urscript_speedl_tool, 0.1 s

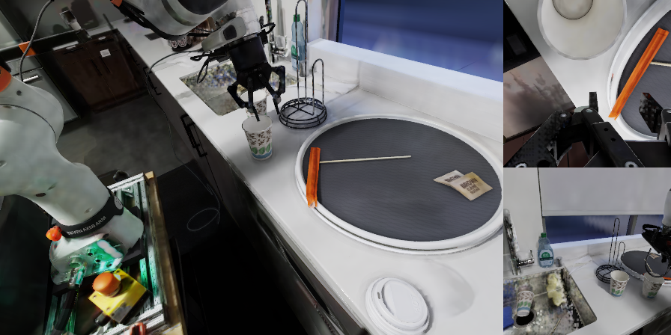R -14 312 524, 19 94 -28, 98 -16 12, 43. Camera 676, -11 67 73, 99 16 0

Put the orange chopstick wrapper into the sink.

speedl(in_tool([-0.039, 0.051, 0.022, 0.31, 0.37, 0.49]), a=5)
rq_move(121)
